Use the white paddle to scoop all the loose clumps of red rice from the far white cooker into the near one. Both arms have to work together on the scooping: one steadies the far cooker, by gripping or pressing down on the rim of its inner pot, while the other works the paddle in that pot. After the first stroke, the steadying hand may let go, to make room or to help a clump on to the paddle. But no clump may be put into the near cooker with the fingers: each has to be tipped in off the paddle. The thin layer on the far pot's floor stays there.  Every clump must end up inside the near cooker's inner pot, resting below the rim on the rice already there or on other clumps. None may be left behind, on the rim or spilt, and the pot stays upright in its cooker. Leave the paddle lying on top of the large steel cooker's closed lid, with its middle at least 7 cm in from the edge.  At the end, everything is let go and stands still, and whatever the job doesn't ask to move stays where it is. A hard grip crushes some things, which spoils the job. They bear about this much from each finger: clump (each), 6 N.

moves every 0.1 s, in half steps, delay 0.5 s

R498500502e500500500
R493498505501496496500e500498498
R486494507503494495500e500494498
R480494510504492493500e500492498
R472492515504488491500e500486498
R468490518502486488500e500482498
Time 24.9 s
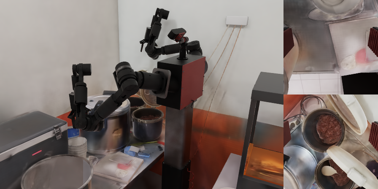C521 R508613795476595520596520521088e516596744 L403691600502600499559499581086e418661555

R462488516502484488500e502478498
R454488517505480487500e502478498
R448492516505478485500e502478498
R440494512505478485500e502474498
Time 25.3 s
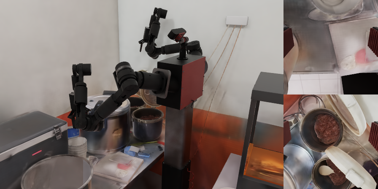C521 R505613797479596519596516525087e516595745 L403691600502600500559499581086e418661555

R435498507503476484500e504472499
R432502502503474484500e504470499
R431506496503474486500e504470499
R429512487501474486500e506468499
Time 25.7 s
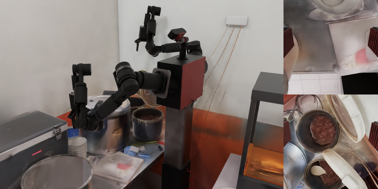C521 R498611801485597519593507536087e516590745 L403691600502600499559499581086e418661555

R431520479499474485500e506466499
R430526471499472485500e508466500
R434532464499472485500e508466500
R444540455497474485500e509466498
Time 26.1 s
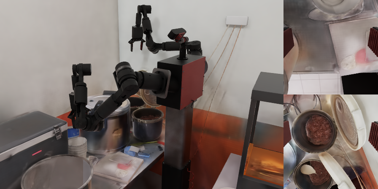C521 R485611803493598519586497551087e517584745 L403691600502600499559499581086e418661555

R452546447495476487500e511466498
R460550438493478486500e511466498
R471552433491480486500e512466501
R482554429490480488500e511470498
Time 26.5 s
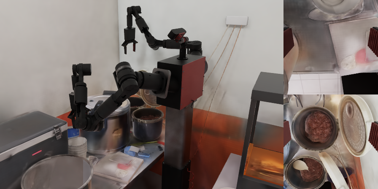C521 R472615799499599517574489566087e519578746 L403691600502600499559499581086e418661555

R493556427490482488500e507480495
R500560422490484488500e513470499
R507560418488486487500e522454513
R508558404486480489500e525460519
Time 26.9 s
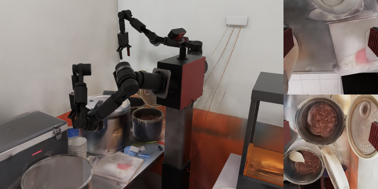C521 R463625788507599513561486578087e521571746 L403691600502600499559499581086e418661555

R524550417486484489500e514482501
R533546441492494488500e508488491
R533540450494496489500e507486495
R529534449492494490500e507488497
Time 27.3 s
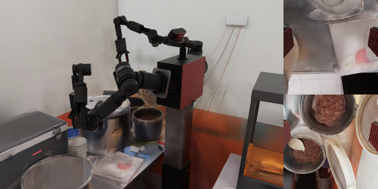C521 R463636775515599507553486584087e522566744 L403691600502600499559499581086e418661555

R526528454493496492500e506488499
R524524462495498493500e507488497
R518516473497498495500e505492497
R510510482e502494498
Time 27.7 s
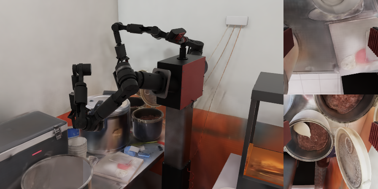C521 R467645759522598499544491589087e526560746 L403691600502600499559499581086e418661555

R502506492e500496498
R499504496
R498504498
R500504498
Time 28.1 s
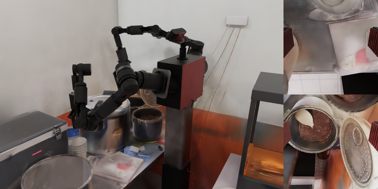C521 R472650751527596496541492591087e527558747 L403691600502600499559499581086e418661555

R500504498
hold
R499512496500498500500e498502500
R501546488498496500500e497506504
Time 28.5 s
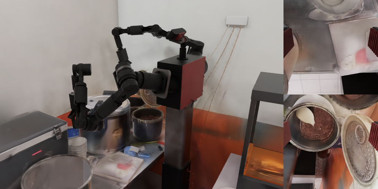C521 R473651750528596495541493591087e527557747 L403691600502600499559499581086e418661555

R507586475496494499500e496510507
R518616461494492499500e496510509
R531628449494492499500e496512509
R543630444492494498500e496512509
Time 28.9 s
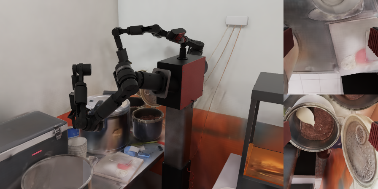C521 R473652750527596495541493591087e527557747 L403691600502600499559499581086e418661555

R549614441490494498500e498512510
R547588451492496498500e498508510
R532554466e501504506
R515522487e502500502
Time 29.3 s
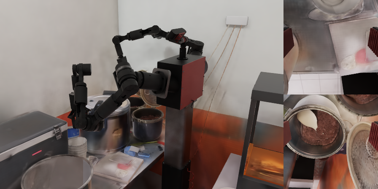C521 R474670743527596494537495593087e526559748 L403691600502600499559499581086e418661555

R505504497
hold
hold
hold
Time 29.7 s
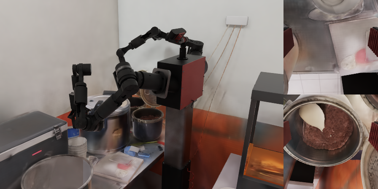C521 R484692732528595490533500594087e526561749 L403691600502600499559499581086e418661555

R505508497498496500472 L499490506500508500469
R511514494496492499472 L498480512502516500469
R514514493498492500479 L495474515502518502476e466464485
R516516491498492500500 L495474515502520502495e462456478
R514516491496490499506 L494474511500520502506
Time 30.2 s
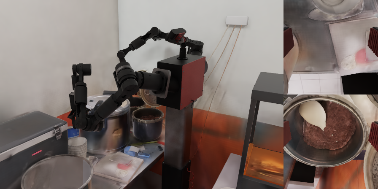C521 R484692732528595490533500594087e525562750 L403691600502600499559499581086e418660555

R514516493496490499500 L495474513500518502500
R516516493498490500500 L495474515502520502500e468458485
R516516493498492500500 L495474515502520500500e467450475
R514516491498492500500 L492474509502518502500
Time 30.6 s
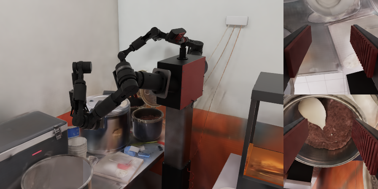C521 R486695731529595489529502596055e525562750 L402687602502600500567499574050e414656555

R514516491496490497500 L493474513502518502500
R516516491496490497500 L497474516502518502500e478462495
R516516491498492500500 L497474516502518502500e475458491
R514516493498490500500 L493474513502518502500
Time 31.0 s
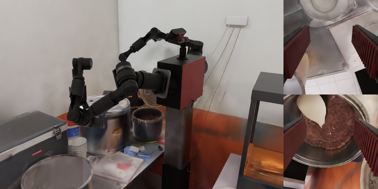C521 R489698729530595489522504597057e525563750 L402682605501600500578499563053e409649554

R514516493496490499500 L495474513500518500500
R514516493496492499500 L497476514500518500500
R516516491498492500500 L497476516502520502500e482464496
R516516491498490498500 L498478520502520502500e483462494
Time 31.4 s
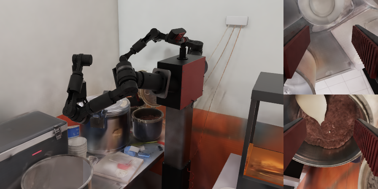C521 R492701728532594489516506599057e524564750 L401676608500600502586500552053e404642553

R516516491496490497500 L498482520502518502500
R516518491496490499500 L501484523502520502500
R514514493498492500500 L503486523502518502500
R514514493498492500500 L505490526500516502500
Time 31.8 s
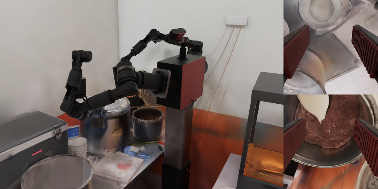C521 R494704726532594490509508599057e524565751 L400671611499600502592500539053e401637555

R514514493498492500500 L507494526500516500500e493482513
R514514493498492500500 L508494528502518500500e494482511
R514516493498490500500 L506494528502518502500
R509512494498494498500 L506496520500512502500
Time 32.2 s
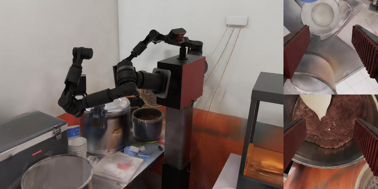C521 R497708725534594490502510599057e523567750 L399668615497600503597502525053e399632556

R509510494498494498500 L504496519500512502500
R512512492498492500500 L507496524500516502500
R514514493498492500500 L508494528502516502500
R514516493498492500500 L508494528502518502500
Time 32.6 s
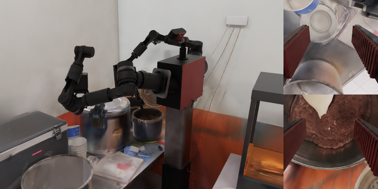C521 R500710723535593491496511599057e523568750 L401666621497600504599502512053e398629560

R511512494498494500500 L506496522500512500500
R511512496 L506496522500512500500
R511514496500496502500 L507496526502516502500
R513516495 L508496528502518502500
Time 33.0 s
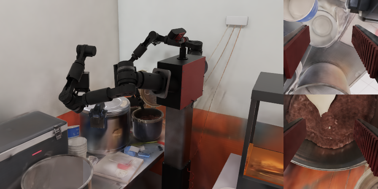C521 R502713722536593492491513599057e522570750 L402665625496600504600504502053e398628564

R513514495502496502500 L508496528500518502500
R509510498 L504496519500512502500
R511512496502498502500 L506496520502512502500
R511514496502498502500 L507494526502516500500
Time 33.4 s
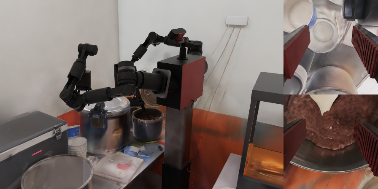C521 R504716721536593492487514598057e522571749 L404665630496600505599504491053e398627569

R513516497502496502500 L508494528500516500500
R513516497503496505500 L508494528500516502500
R511510496 L506496522500512502500
R509510496 L506498522502512502500
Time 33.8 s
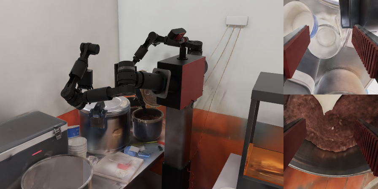C521 R506718719535594493484513598057e522571749 L405664635495600506598506480053e398626573

R511516498503500505500 L507496526502516502500
R513518499505500505500 L509496526500518502500
R515516497503498505500 L509496526500518502500
R509510498 L506496520502512500500
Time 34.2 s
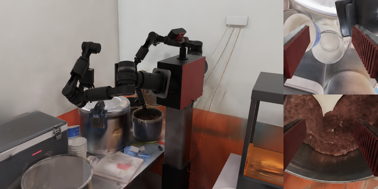C521 R508721719532594495482511598057e521570748 L406663640495600506595507468053e399625577

R509510498504500503500 L508498520502512502500
R509514498503500505500 L512500523501516504500
R513516497503498505500 L515502528501518504500
R513516499503500505500 L515502528502518502500
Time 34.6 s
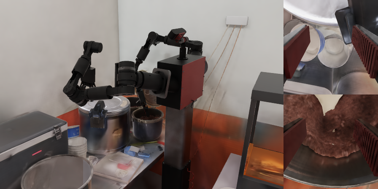C521 R510724718529596497482509598057e521570746 L408662645494600507590508457053e399624581

R506510499 L509500516500510502500
R506508499502500502500 L509502514500510502500
R507510497 L514504521501516504500
R511514498504498503500 L517504524501518504500
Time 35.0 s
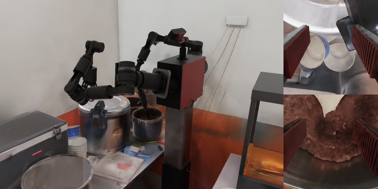C521 R512727717526596499481506598057e521569744 L410662649493599509585511448053e400623584

R508514500 L515504524501518504500
R506508499 L509502514502512502500
R504506499502500502500 L509502514500512502500
R504510499 L514504521499516504500
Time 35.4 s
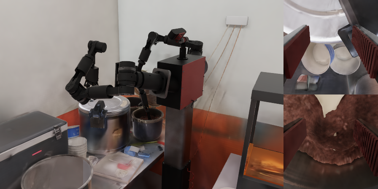C521 R513729717524597500482504598057e521569742 L412662654492599510579512439053e401623587

R506510499 L517506526501518504500
R506510499 L517504524501518504500
R504506501 L509502514502510502500
R504506501502500500500 L509502514502510502500
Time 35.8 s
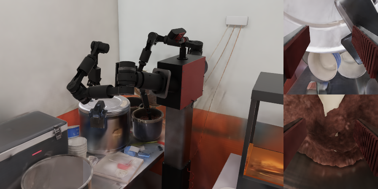C521 R514732717523597502481503598057e520569740 L414663658491599512571515431053e402622589

R502508500 L514504521502516502500
R502508500 L515504524501518504500
R502506500 L515504524501518504500
R502504500 L509502514500510502500
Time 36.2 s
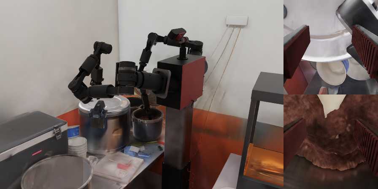C521 R515733717522598502481502598057e520570739 L417664662490599513562517423053e403622592

R502504500 L510502512500510502500
R502506500 L511502517502514502500
R502506500 L512504519502512502500
R502506500 L511504517502510502500
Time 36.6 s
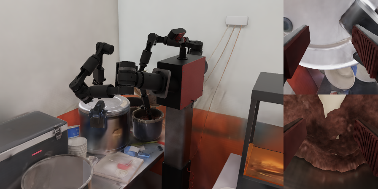C521 R516735717522598503481501598057e520571738 L420664666489598515552519417053e404622594

R502504500 L509502514502510502500
R500504500 L508502512500510502500
L506500509500508502500
R502504500 L506500509500506502500
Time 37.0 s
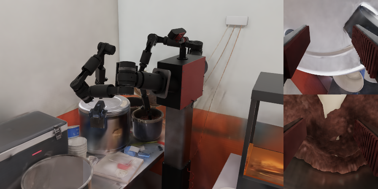C521 R516736717522598503481501598057e519572738 L422665669489598517544520412053e405622596

L506502509502506502500
L506502509502506502500
R500502500 L505502507500506502500
L505502507500506500500
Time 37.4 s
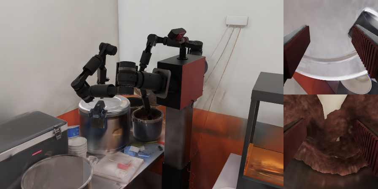C521 R516736717522598503481501598057e519572738 L424665672488598518537521410053e406622597

R502502500 L505500507500506500500
R500502500 L505500505
R500502500 L503502505500504502500
L503502505
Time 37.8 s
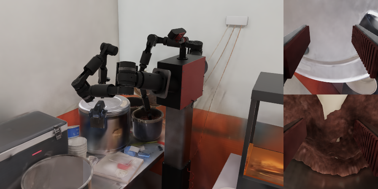C521 R516737717522598503481501598057e519573738 L425666674487597519533522408053e406621598

R500502500 L503500505502504500500
L503500505
R500502500 L504502503500502500500
L504502503500504502500
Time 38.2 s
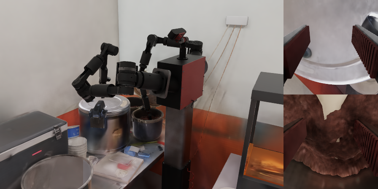C521 R516737717522598503481501598057e519573738 L426666675488597519529522407053e407621599

R500502500 L503500505
L501500504
R502502500 L503500505500504500500
L503500505
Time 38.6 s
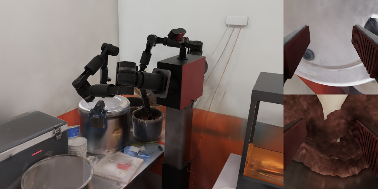C521 R516737717522598503481501598057e519573738 L427666676488597520527523406053e407621600

R500502500 L503502505500502500500
hold
hold
hold
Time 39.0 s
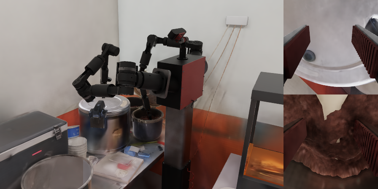C521 R516738717522598503481501598057e519573738 L427666677487597520525523406053e407621600

hold
hold
R500502500500500502460
R500502500500500502460
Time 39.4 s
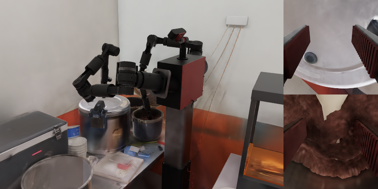C521 R516738717522598503481501598057e519574738 L427666678488597520523523405053e407621600

R502500500500500500460
R500500500500500500462
R500500500500500500462
R500500500500500500462
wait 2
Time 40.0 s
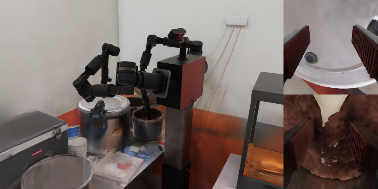C521 R516738717521598503481501598039e519574737 L427666678488597520523523405053e407621600

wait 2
R502490500 L508500510502506502500
R502480500 L517502518501512506500
R502476500 L520504521501514506500
R502486502 L514502511500508502500
R502486502498502498490 L512500511500508502500
R502478502496504497490 L517502518501512504500
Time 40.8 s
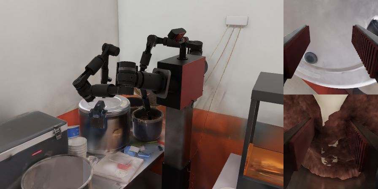C521 R516738717521598503481501598039e519573738 L428666678488597521522523405053e408621601

R500474502496504497490 L522504521501512506500
R500482502 L514502513501506504500
R500482502495504495490 L514500513501508504500
R501476504490508490490 L517502516501510504500
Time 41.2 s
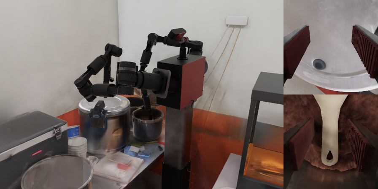C521 R517734718522597503481501598039e520570739 L431667682486597522513524404053e409621604

R499472506490510488490 L521502519501512504500
R499482504493506492490 L514502513500508502500
R497482504495506493490 L512502513502506502500
R497474504496508489490 L513502515501508504500
